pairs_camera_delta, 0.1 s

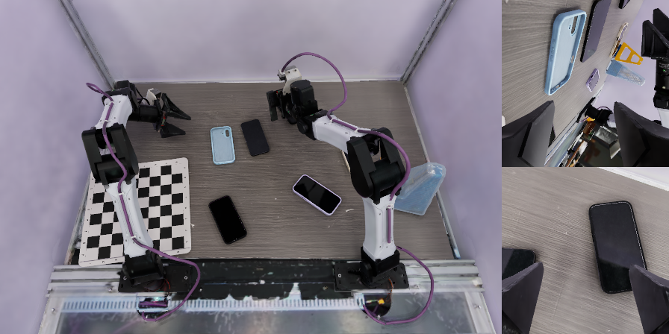R 111 -214 1083, -29 -51 81, 94 -32 13, 89. L -224 -144 1059, 83 1 56, 40 -70 -59, 60. Camera 953, -2 -48 -87

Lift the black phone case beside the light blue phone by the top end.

R: position x=+21 y=+1 z=+27 rotation rx=-9.5 ry=-0.2 rz=-6.7 grip=+1 | L: position x=+0 y=+2 z=+1 rotation rx=-0.6 ry=-0.1 rz=-0.2 grip=+1
